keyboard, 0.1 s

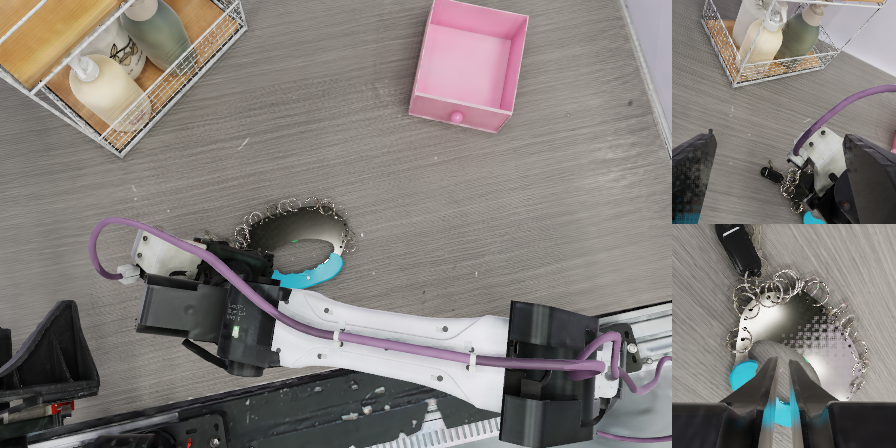R -117 661 66, -29 82 49, 38 -37 85, 10. L -273 436 -21, -25 14 96, 85 -44 29, 85. Camera 745, 1 99 17, 100 -1 0

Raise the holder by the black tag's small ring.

R> a3 f3 s1 x1
